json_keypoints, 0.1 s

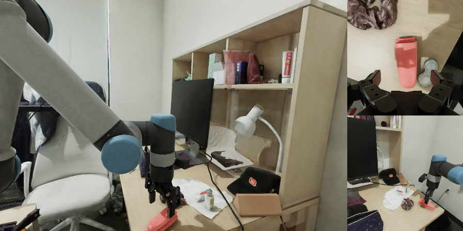R 490 -67 70, -1 0 -100, 18 -98 0, 85. Camera 238 -494 445, 56 82 -15, 83 -56 3
{"arm": {"points": [490.7, -67.5, 190.2, 480.3, -15.6, 70.4, 499.6, -118.7, 70.0]}}

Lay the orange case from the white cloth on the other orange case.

{"arm": {"points": [492.3, -68.0, 213.7, 482.5, -16.6, 93.6, 501.8, -119.5, 93.7]}}
